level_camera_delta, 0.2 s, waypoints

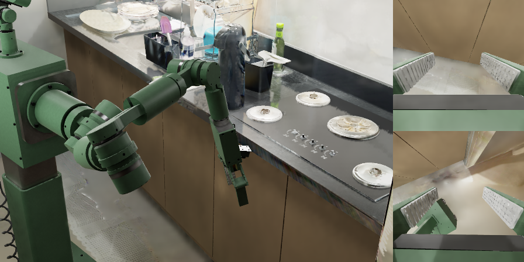R 106 756 1107, 22 97 5, 23 0 -97, 85. L -432 1140 2137, 54 65 54, 72 -1 -70, 85. Base. Camera 855, 0 46 89, 100 0 0

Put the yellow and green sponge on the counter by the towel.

R500500500500500500500 B509496509
